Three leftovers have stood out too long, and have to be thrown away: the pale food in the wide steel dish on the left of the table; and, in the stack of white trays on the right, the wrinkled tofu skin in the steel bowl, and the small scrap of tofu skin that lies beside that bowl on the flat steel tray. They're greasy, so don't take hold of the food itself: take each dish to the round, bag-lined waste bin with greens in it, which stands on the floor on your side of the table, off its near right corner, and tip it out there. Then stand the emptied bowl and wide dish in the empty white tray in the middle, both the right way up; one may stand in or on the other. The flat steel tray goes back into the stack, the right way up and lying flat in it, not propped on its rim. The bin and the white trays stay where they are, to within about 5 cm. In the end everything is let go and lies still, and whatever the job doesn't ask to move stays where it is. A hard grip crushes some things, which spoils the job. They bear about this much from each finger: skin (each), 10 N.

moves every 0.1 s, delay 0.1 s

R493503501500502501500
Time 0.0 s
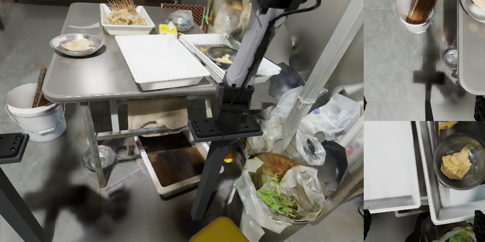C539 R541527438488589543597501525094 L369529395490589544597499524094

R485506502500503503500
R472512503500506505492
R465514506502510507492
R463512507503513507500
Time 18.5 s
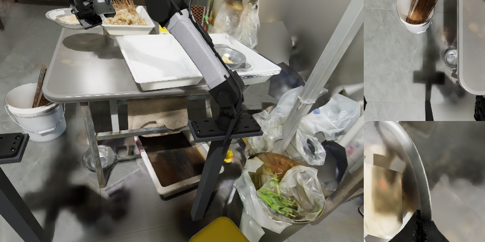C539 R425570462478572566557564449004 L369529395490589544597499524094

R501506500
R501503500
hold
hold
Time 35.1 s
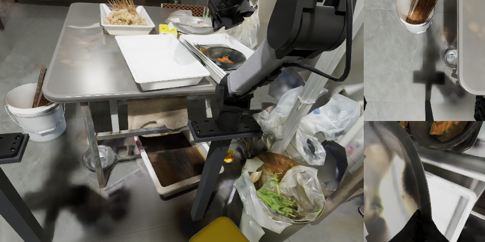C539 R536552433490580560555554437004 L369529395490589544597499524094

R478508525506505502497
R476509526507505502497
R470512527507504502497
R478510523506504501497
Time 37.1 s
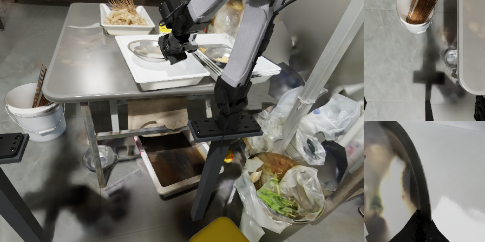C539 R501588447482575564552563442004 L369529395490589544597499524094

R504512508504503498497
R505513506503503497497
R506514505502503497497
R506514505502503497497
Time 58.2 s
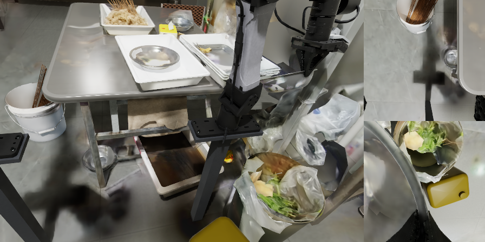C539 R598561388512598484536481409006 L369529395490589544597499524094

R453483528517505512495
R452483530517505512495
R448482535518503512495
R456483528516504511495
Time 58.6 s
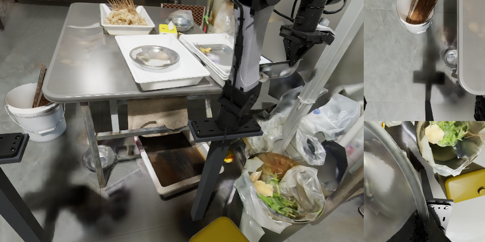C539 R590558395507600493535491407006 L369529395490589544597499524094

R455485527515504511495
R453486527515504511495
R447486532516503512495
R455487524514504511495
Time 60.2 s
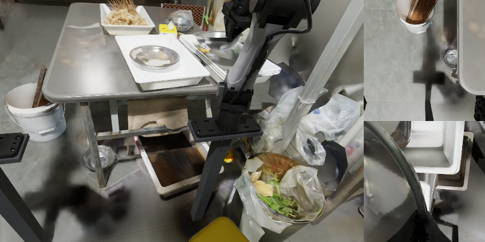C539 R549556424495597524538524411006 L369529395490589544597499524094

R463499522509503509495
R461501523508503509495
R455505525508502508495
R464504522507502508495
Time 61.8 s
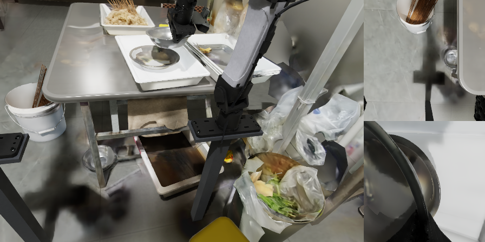C539 R507568442489592538538539416006 L369529395490589544597499524094

R470506518506502508495
R474512518507502508495
R473519516506501508495
R479528510504500507495
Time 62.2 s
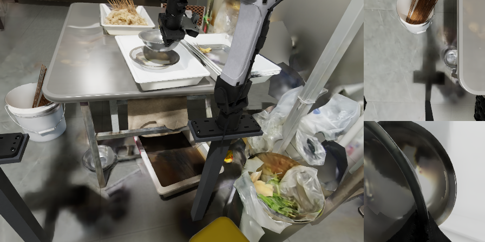C539 R499575447488591541536542417006 L369529395490589544597499524094

R486529506503500506495
R489523506503500506495
R488517507503499506495
R487513507504499507495
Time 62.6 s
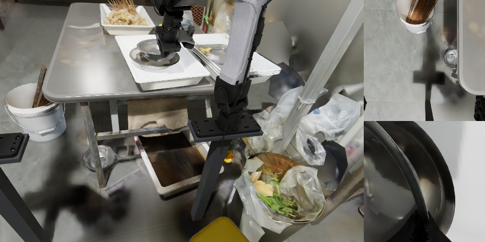C539 R497585447488591541535542416006 L369529395490589544597499524094

R488510505503499506495
R490509504502499506495
R490507503502499505495
R491507503502499505495
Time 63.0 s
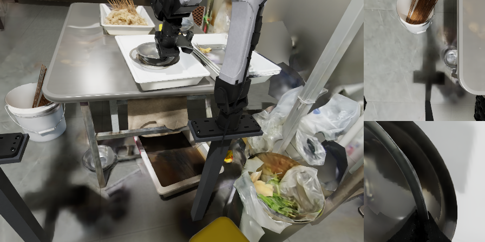C539 R497589448487590542535544417006 L369529395490589544597499524094

R491508501501499505495
R491509501501499505495
R491507501501499505495
R492505500500498504495
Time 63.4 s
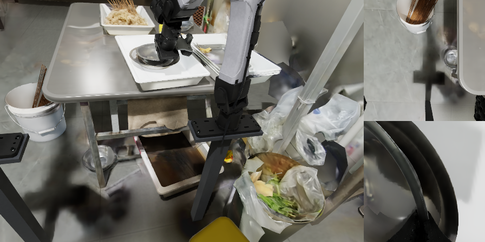C539 R496592448487589543534545418006 L369529395490589544597499524094

R494504499500499504495
R494504498499499503495
R495503498499499503495
R495503498499498503495
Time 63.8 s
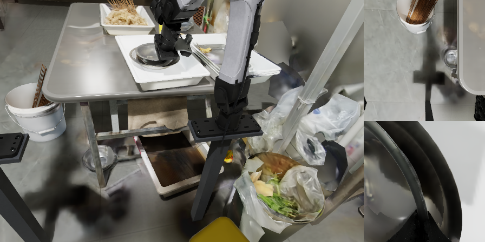C539 R496592449486588544534546418006 L369529395490589544597499524094

R495503497499498503495
R496503497498499503495
R496502497498499502495
R497502497498499502495
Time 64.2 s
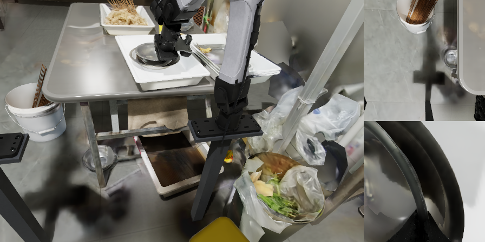C539 R495592449485588545533548419006 L369529395490589544597499524094

R497502497
R498502497
R499502497
R500502498
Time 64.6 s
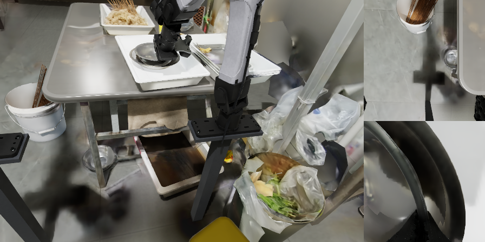C539 R495592449484588545533548418006 L369529395490589544597499524094

R501501498
R501501498
R501501498
R501501498
R501501498
R501501498
R501501498
R501501498
R501501499
R501501499
R501501499
R501501499
R501501499499499499515
R501501499499499499515
R501501499499500499512
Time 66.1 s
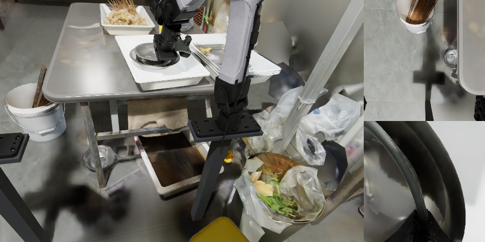C539 R494593449483588544533547418014 L369529395490589544597499524094

hold
hold
R500498501
R502492499
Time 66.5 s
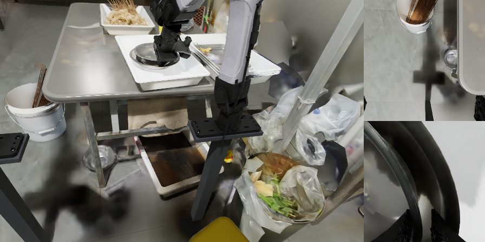C539 R494593448483589543533546418020 L369529395490589544597499524094

R503485496
R512470493
R521455489
R538447494501500500500
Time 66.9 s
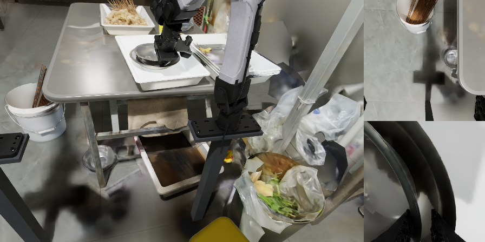C539 R496591446484589542534545417020 L369529395490589544597499524094

R551448501500499500500
R555460507
R549468506499497499500
R541473504499495499500
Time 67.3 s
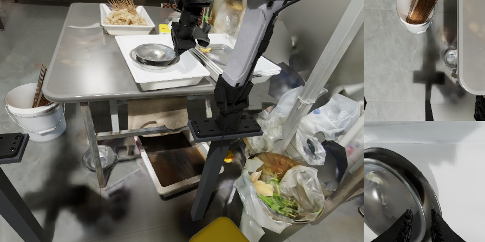C539 R512579446486590541531543415020 L369529395490589544597499524094

R525476503501494500500
R526476506502495501500
R531476507503495501500
R541474510503497502500
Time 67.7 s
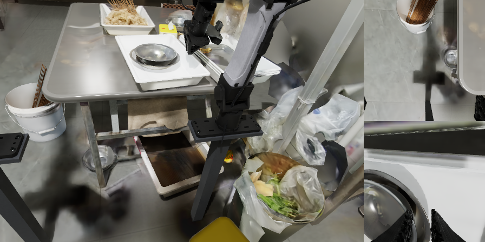C539 R522577446487592536533538414020 L369529395490589544597499524094

R530475509505497501500
R527476507505495501500
R530478507505495501500
R540478510504496501500
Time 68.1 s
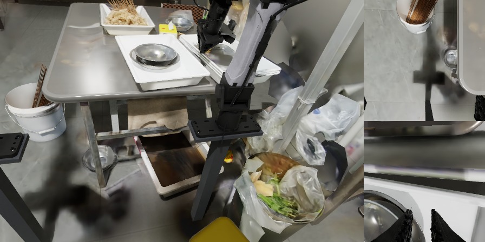C539 R534576448487593534532536413020 L369529395490589544597499524094

R531479510505496501500
R529482509504495500500
R531488507503495500500
R540490508502496500500
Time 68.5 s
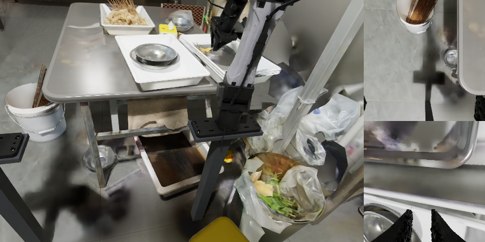C539 R545573449487593535532537413020 L369529395490589544597499524094

R532490508502496500500
R530490508502495500500
R532491508503495500500
R541492509503496500500
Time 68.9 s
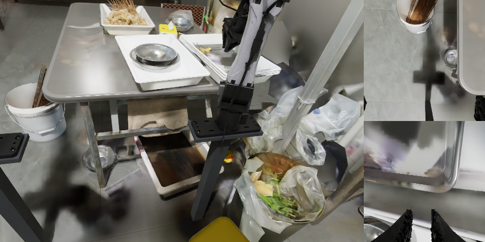C539 R556573450487594533533535412020 L369529395490589544597499524094

R533492507503497500500
R528492507503495500500
R524492507503495500500
R526492507503496500500
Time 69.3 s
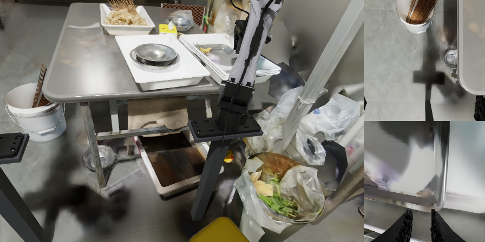C539 R567574451487594532533534412020 L369529395490589544597499524094

R524492507503497499500
R519492506503497499500
R516491506503497500500
R515492505503498500500
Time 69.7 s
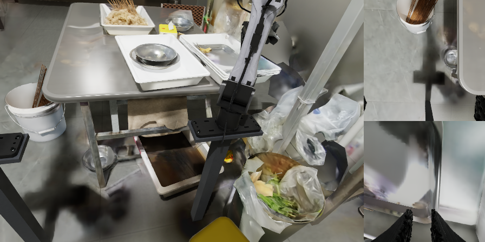C539 R573574452487594531534534412020 L369529395490589544597499524094

R514492505503499500500
R513492505503499500500
R513492505503499500500
R514492506504499500500
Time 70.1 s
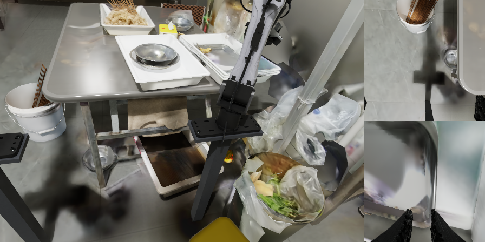C539 R576575452487594530535533412020 L369529395490589544597499524094

R511492505504499500500
R508491505504499500500
R505490505504499500500
R505490505504499500500
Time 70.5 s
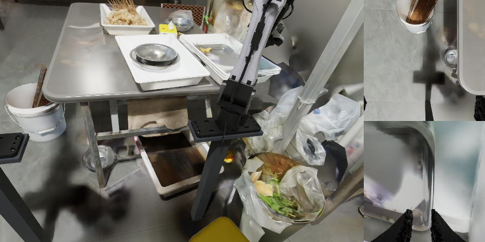C539 R578575452487594530535533412020 L369529395490589544597499524094

R505490506504499500500
R505490506504499500500
R505492505
R503496502
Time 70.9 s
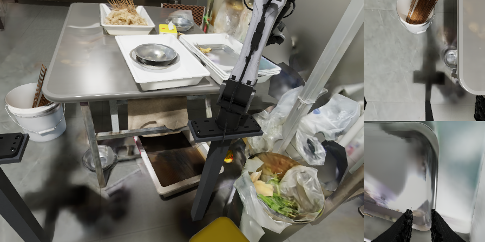C539 R579574453487594532536535413020 L369529395490589544597499524094

hold
hold
hold
hold
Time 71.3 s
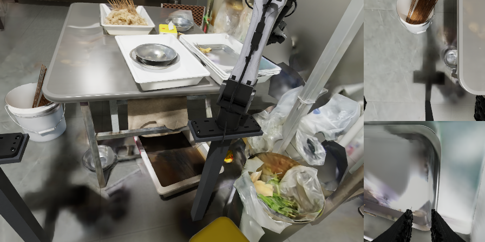C539 R579573453486593533536536414020 L369529395490589544597499524094

R497508499500500500505
R494517498500500500505
R489531497
R485542497
R487541502502499499500
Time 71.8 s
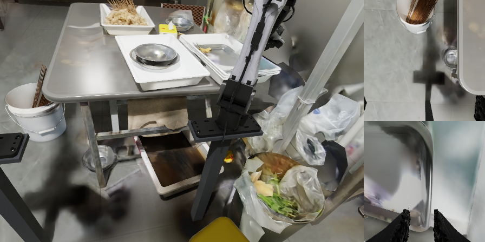C539 R578579450485594530536534413025 L369529395490589544597499524094

R489536510504500498500
R492534516505500497500
R494533517504501497500
R495531517504502498500
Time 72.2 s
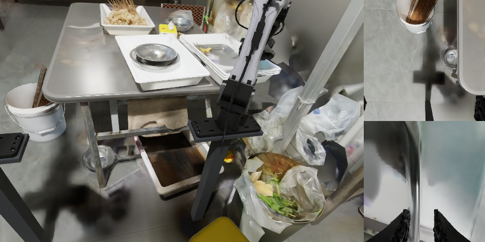C539 R574590450483594529538534414025 L369529395490589544597499524094

R497523515504502498500
R498518513503503498500
R498511509503502498500
R497508506502502498500
